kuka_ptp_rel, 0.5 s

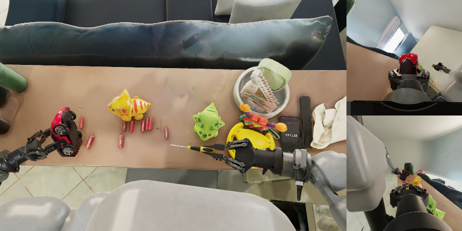R joints 24 -21 -77 133 65 8 -57, 224 -95 210, 7 97 -23, 100 -7 0, 15. L joints 13 14 84 -94 -112 -30 79, 238 371 87, 61 -79 -2, -61 -49 62, 88. Camera 115 -18 892, 28 3 -96, 13 -99 0

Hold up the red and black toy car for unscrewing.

R: GRIP(0.0)
L: PTP_REL {A1 0.05, A2 -1.17, A3 0.78, A4 1.00, A5 -0.84, A6 -0.19, A7 0.52}
L: GRIP(47.4)
